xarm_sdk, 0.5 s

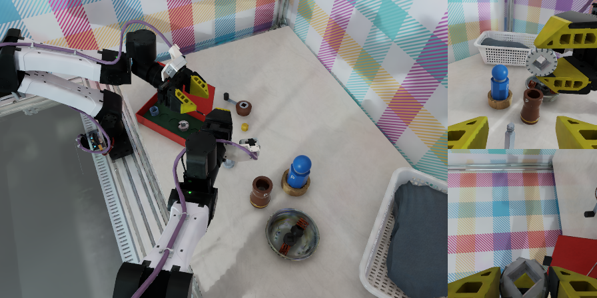R 253 35 251, 64 76 -12, -6 -11 -99, 33. L 226 124 237, 52 -85 -10, -84 -53 10, 47. Camera 46 -413 865, 23 50 -83, 91 -42 0
right.set_servo_cartesian([253.4, 34.9, 250.6, -97.1, -1.3, -40.2])
right.set_gripper_position(306)
left.set_servo_cartesian([225.7, 123.8, 237.2, 136.3, -81.9, -14.4])
left.set_gripper_position(431)

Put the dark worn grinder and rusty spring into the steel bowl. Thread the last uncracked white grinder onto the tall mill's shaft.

right.set_servo_cartesian([252.3, 34.5, 248.1, -105.1, -61.4, -27.7])
right.set_gripper_position(250)
left.set_servo_cartesian([192.5, 180.8, 190.5, 171.0, -57.3, -50.9])
left.set_gripper_position(438)
